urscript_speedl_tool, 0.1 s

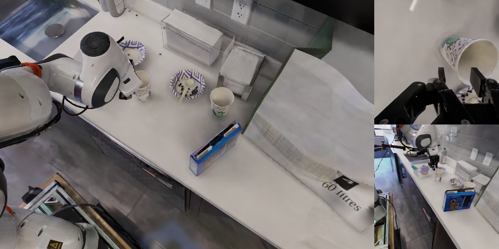R -190 788 553, 6 95 31, 11 -32 94, 40. Camera 949, 1 89 45, 100 -1 0

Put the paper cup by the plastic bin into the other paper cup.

speedl(in_tool([0.000, -0.003, 0.002, 0.02, -0.01, 0.02]), a=5)
rq_move(139)
